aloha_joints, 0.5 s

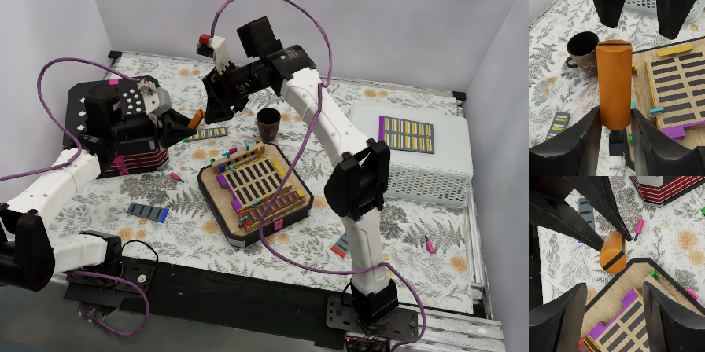R joints 42 118 130 -56 -40 -15, 302 109 288, -2 84 -55, 96 -13 -24, 41. L joints -4 57 39 2 54 22, 292 160 241, 52 -84 -15, -85 -50 -16, 20. Camera -328 -114 988, 56 9 -82, 17 -98 1
[-0.067, 1.001, 0.683, 0.035, 0.934, 0.391, 0.21, 0.734, 2.058, 2.268, -0.986, -0.690, -0.268, 0.45]

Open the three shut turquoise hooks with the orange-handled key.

[-0.067, 1.000, 0.685, 0.026, 0.924, 0.389, 0.00, 0.747, 2.057, 2.256, -0.969, -0.670, -0.259, 0.44]
